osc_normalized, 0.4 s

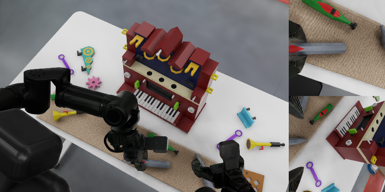R 424 -334 169, 54 46 -70, 65 -76 0, 96. L 327 -137 25, 11 -23 -97, -91 -41 0, 24. Camera 5 -327 1204, 42 25 -87, 51 -86 0

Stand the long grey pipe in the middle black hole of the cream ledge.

[0.000, 0.000, 0.000, 0.000, 0.000, 0.000, -1.00, 0.004, 0.002, 0.000, 0.001, 0.003, -0.002, 0.75]
